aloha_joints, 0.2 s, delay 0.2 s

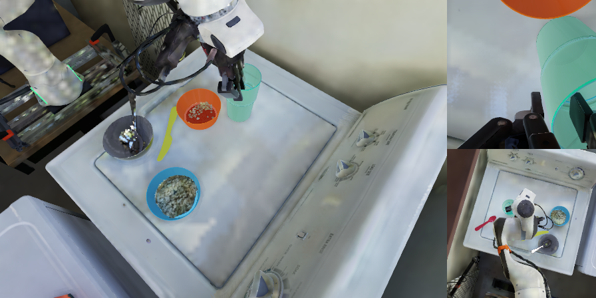R joints 9 17 11 -97 3 128 -13, 659 245 139, 18 17 -97, -50 86 6, 28. Camera 868 -42 544, -30 34 -89, 75 66 -1
[0.154, 0.305, 0.196, -1.697, 0.048, 2.238, -0.226, 0.32]

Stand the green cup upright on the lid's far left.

[0.159, 0.297, 0.193, -1.721, 0.025, 2.282, -0.209, 0.31]
